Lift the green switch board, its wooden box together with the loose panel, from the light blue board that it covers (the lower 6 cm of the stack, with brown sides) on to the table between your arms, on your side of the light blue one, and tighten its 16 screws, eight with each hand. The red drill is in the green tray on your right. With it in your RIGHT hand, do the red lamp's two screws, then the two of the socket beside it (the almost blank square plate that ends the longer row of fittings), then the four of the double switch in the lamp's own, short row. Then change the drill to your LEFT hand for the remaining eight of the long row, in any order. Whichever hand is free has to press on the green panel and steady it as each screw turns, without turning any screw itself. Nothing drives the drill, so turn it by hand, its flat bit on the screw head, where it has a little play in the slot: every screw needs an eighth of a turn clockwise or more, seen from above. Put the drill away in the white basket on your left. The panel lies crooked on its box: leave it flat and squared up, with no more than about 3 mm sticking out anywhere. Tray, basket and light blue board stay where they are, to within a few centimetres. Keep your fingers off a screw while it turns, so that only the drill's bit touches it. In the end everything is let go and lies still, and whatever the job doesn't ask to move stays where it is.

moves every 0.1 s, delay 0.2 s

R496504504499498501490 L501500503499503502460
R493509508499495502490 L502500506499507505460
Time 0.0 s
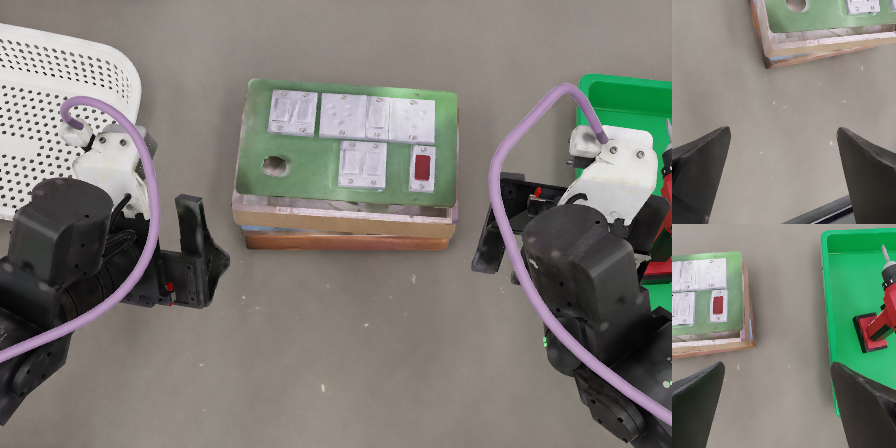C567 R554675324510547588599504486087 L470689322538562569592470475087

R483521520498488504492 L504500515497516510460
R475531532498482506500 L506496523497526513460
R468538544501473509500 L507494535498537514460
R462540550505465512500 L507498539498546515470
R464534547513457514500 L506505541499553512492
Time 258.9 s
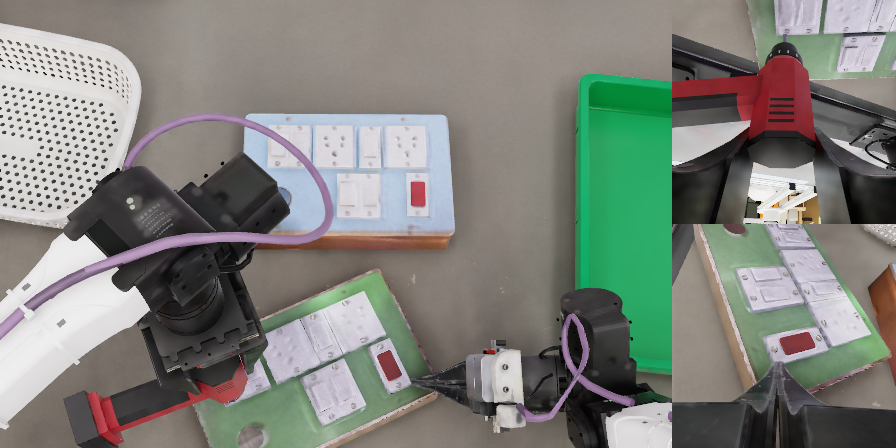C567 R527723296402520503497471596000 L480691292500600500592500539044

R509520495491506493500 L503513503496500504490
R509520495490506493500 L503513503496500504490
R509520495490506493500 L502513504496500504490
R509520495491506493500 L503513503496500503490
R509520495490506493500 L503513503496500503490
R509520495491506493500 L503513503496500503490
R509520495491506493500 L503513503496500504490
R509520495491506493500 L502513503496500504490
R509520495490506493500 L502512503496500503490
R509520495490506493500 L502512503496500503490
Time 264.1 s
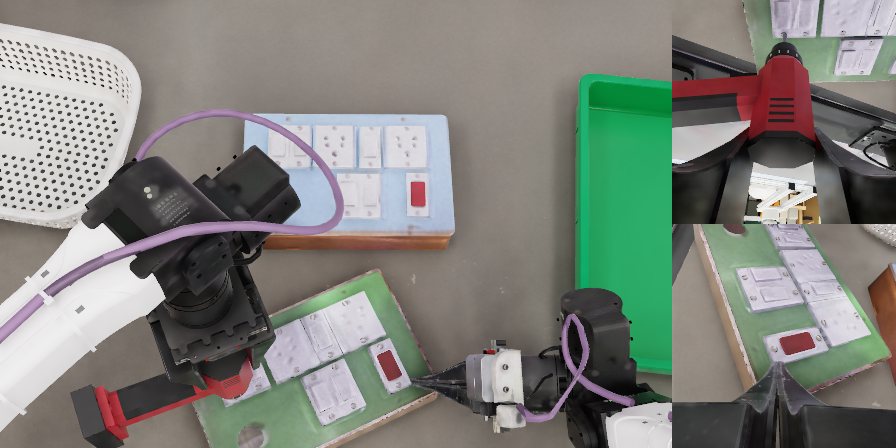C567 R527723296402520503497471596000 L481691294499600499592501539044

R509520495491506493500 L500516499496500504490
R509520495490506493500 L499515499496500504490
R509520495491506493500 L499515499496500504490
R509520495491506493500 L499515499496500504490
R509520495490506493500 L499515499496500503490
R509520495491506493500 L499515500496500503490
R509520495491506493500 L500515500497500503490
R509520495490506493500 L500515499496500503490
R509520495490506493500 L500515499496511503490
R509520495490506493500 L499515499496522503490
R509520495491506493500 L499515499496545502490
R509520495490506493500 L497515499496563501490
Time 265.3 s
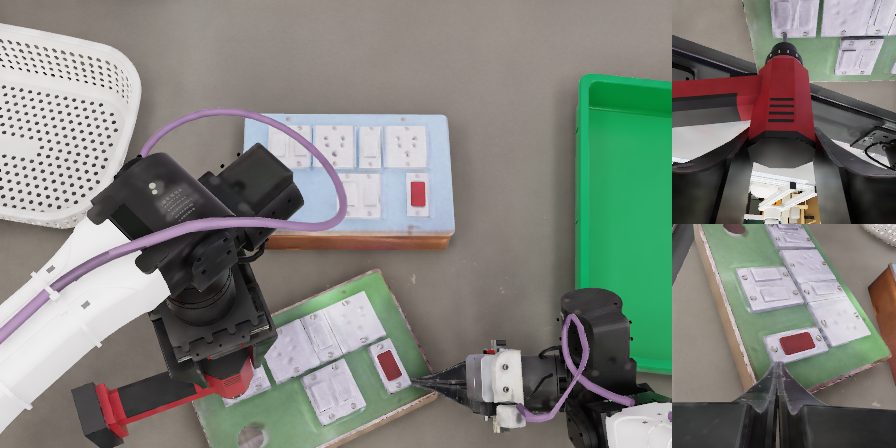C567 R527723296402520503497471596000 L481691294499600498593502536044

R509520495490506493500 L497515499496577501490
R509520495491506493500 L497515499496583501490
R509520495490506493500 L498515501496587501490
R509520495490506493500 L498515502496588501490
R509520495491506493500 L498516503496584502490
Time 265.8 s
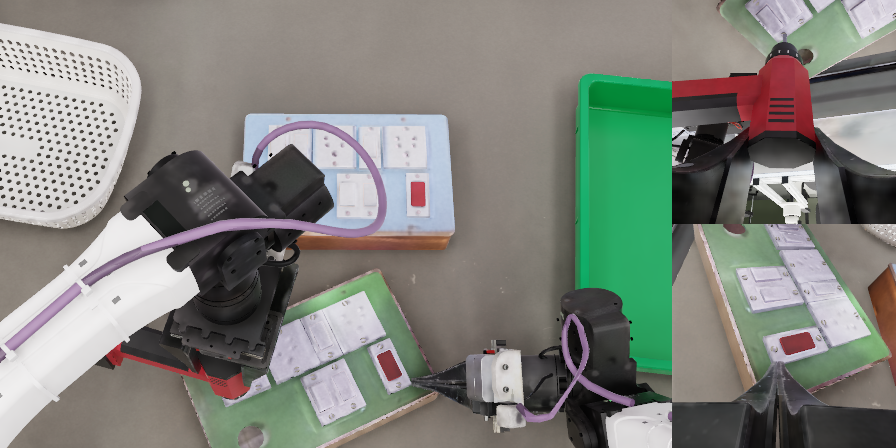C567 R527723296402520503497471596000 L481691293499600498594500465044

R509520495490506493500 L499516503496579502490
R509520495490506493500 L495501501502556499490
R509520495490506493500 L491487497506535494490
R509520495491506493500 L487479494508518491490
R509520495491506493500 L485471492510510489490
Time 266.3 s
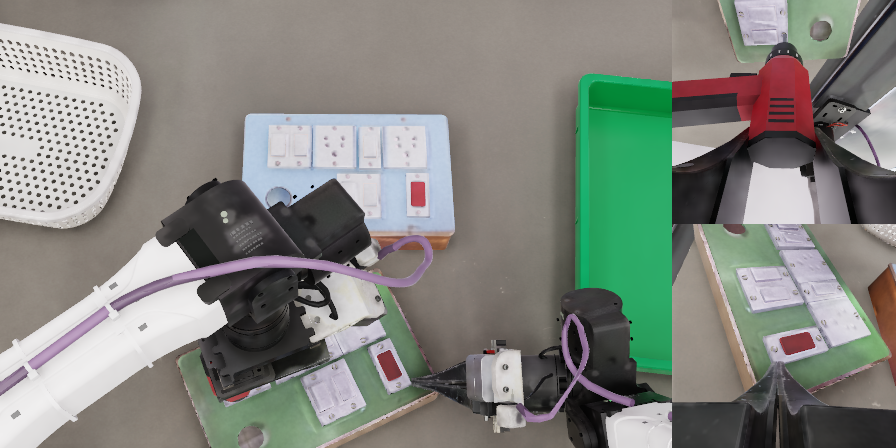C567 R527723296402520503497471596000 L480691293500600498531498405044

R509520495490506493500 L488476493509506491490
R509520495490506493500 L491487495505504495490
R509520495491506493500 L494498497502503499490
R509520495491506493500 L497504499
R509520495490506493500 L498504499
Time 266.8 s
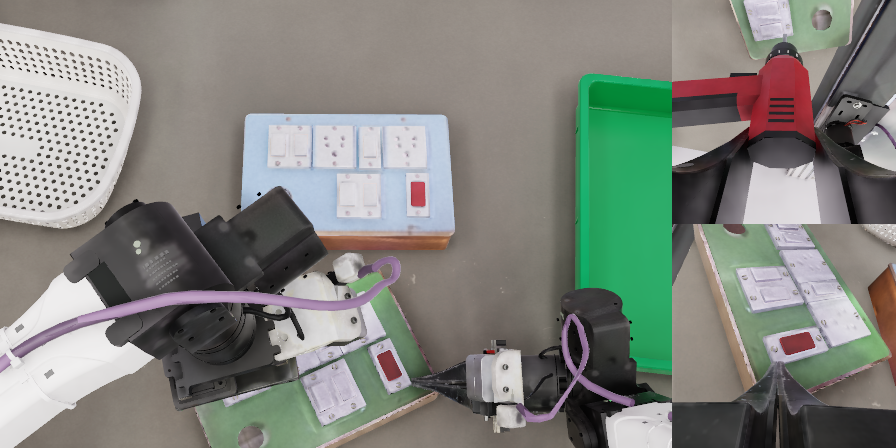C567 R527723296402520503497471596000 L477682291510599506524503403044

R509520495490506493500 L498504499
R509520495490506493500 L499503499
R509520495490506493500 L500500501
R509520495491506493500 L502497501503501498490
R509520495491506493500 L502496501502500498490
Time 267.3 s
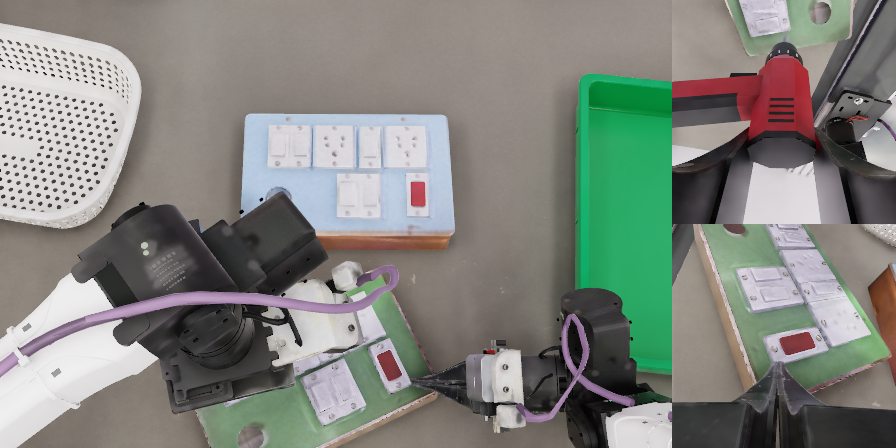C567 R527723296402520503497471596000 L476685290508600504523502403044

R509520495490506493500 L501497501
R509520495490506493500
R509520495490506493500
R509520495491506493500
R509520495491506493500 L497496499501499498490
R509520495490506493500 L493492497502499497490
R509520495491506493500 L482485494504498494490
R509520495490506493500 L471481491505497493490
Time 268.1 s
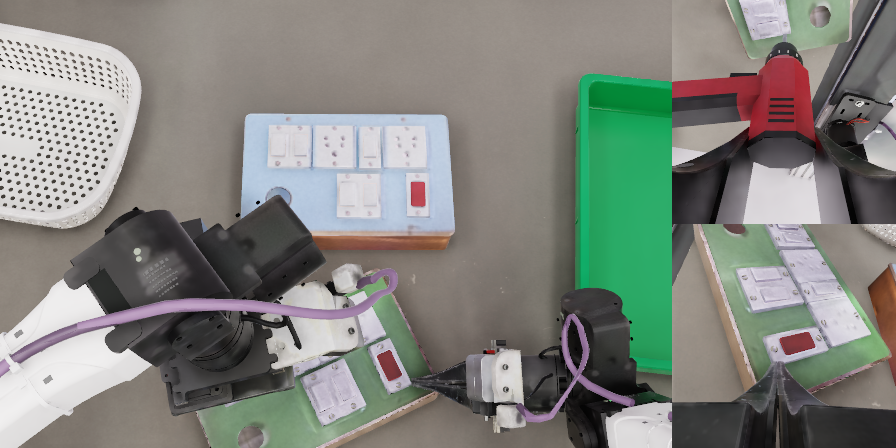C567 R527723296402520503497471596000 L476683290511599506522504403044

R508517496492505494500 L465479501508490488490
R507514497493505495500 L464478514510483484490
R505505500498503497500 L473478541514474479490
R502496502502502499500 L484478564517469475490
R501481505510501501500 L491481586519467475490
